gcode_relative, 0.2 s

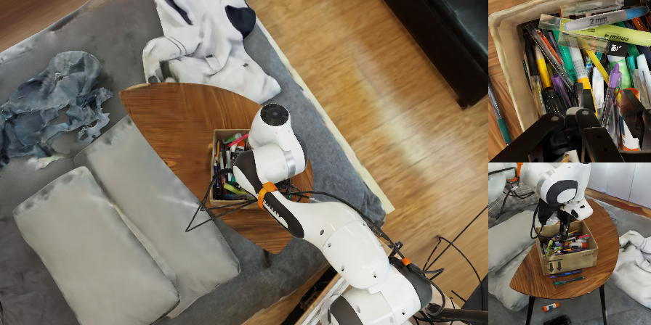R 507 -127 132, -1 20 -98, 91 42 8, 23. Camera 298 149 1503, 17 -19 -97, -74 -67 0

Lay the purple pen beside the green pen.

G91 G1 X6.5 Y9.8 Z-17.2 A0.1 B0.9 C-0.4 S22.5
